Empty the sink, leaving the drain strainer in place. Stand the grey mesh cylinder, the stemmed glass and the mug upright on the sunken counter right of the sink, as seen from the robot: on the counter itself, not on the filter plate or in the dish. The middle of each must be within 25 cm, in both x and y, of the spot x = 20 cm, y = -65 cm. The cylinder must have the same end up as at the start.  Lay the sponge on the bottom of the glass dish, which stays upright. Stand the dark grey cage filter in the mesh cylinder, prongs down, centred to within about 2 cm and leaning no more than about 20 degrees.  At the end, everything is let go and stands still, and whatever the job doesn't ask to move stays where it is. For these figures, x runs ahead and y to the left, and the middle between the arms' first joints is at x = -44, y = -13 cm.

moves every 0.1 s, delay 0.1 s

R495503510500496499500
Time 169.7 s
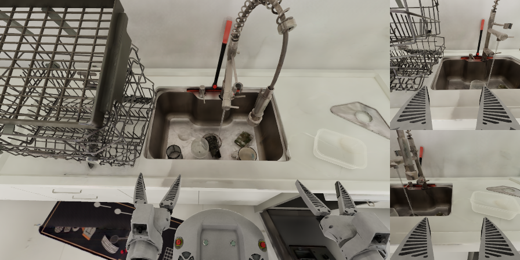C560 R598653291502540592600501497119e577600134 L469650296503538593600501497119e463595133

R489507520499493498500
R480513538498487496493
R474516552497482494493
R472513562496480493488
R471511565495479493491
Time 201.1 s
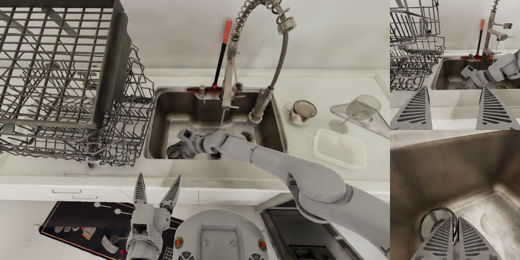C560 R469716351440574530545500589010e569615266 L469650296503538593600501497119e463595133

R501500501499500500495e497501497
R499499500500500500505
R499501497
R501501500
hold
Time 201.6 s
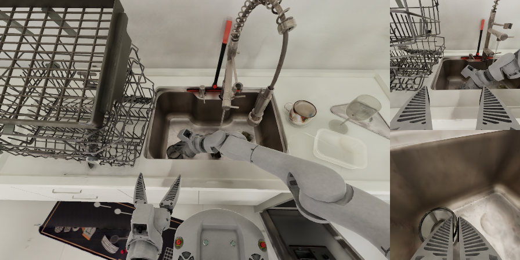C560 R470716351440575530545501589010e569615266 L469650296503538593600501497119e463595133

hold
hold
hold
hold
R500489504
R500478508
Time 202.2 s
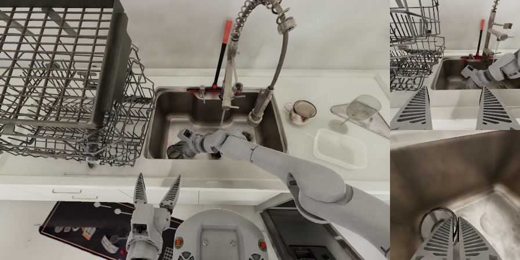C560 R470715351440575529545501589010e570614266 L469650296503538593600501497119e463595133

R510463512501502501500
R513468508502503501500
R523461508502504500500
R532450502502506501500
R541443500503507501500
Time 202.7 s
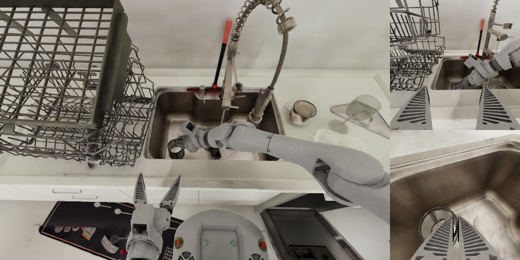C560 R474699352440573532548500588010e587608274 L469650296503538593600501497119e464596133

R547446495503508500500e561493497 L501502507498499496500
R547446492504508501500e555497490 L502504515497497492500
R549457483502507500500 L507506533495495487500
R547456483501507499500 L511509547492494483500
R547452486501506499500 L518510559492495485492e513597590
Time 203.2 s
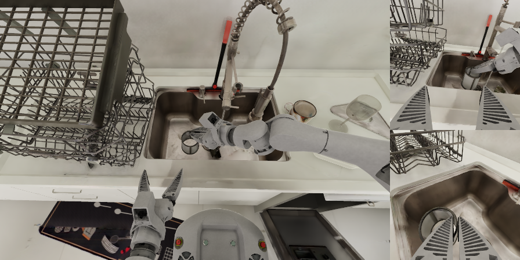C560 R495671347444570544559497581010e615602272 L471655303504545589599487502119e466610143

R547451485501505499500e538485487 L524513566492496487492e515586607
R551458482499504498500e538485484 L529518566495500492492
R554471473497503497500 L530520562497501496500
R560478474496503496500 L528528556495501499493
R563480478496503496500 L528531553494502499495
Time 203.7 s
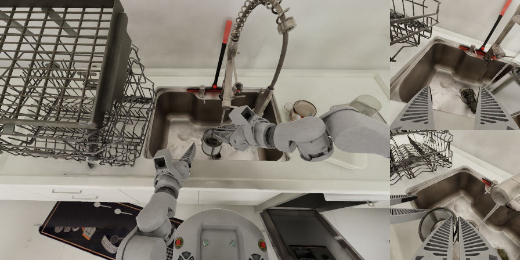C560 R521649334449574545565498576010e637592262 L485669333508557581596473509104e473643187

R567483483495504496500 L528533551493503500494
R568485484495504497500 L529536549492503501500e498504563
R569486494495505497500e528483466 L531539545490503502493e499499563
R570489502495506496500e520487471 L529541542489503503495
R566496512494508496500 L536542532486502504493
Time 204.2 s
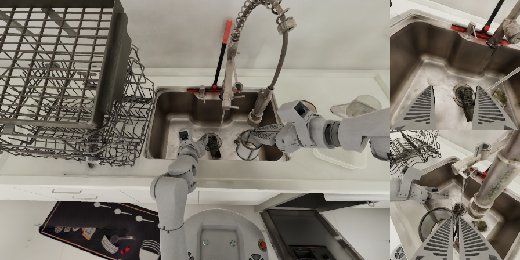C560 R554640328456580542569501572010e651582248 L501691355511571570597477508093e478644218

R563493525496509497500 L540545523483501505495
R556487541500509499500 L544541508482499506493e531479555
R550487547501509500500 L541538496481497508500e533475549
R543488551501510501500 L533528493486496507500
R538488554502510502500 L526517495492496505500
